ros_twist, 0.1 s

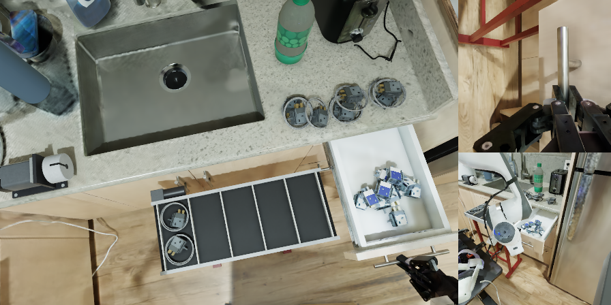R 366 -225 -86, 51 43 -75, 79 12 60, 13. Camera 444 181 850, 26 5 -97, -4 -100 -6

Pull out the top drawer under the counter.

twist: {linear: {x: 0.007, y: 0.002, z: 0.000}, angular: {x: 0.00, y: 0.00, z: 0.00}}
gripper: {position: 0.000}
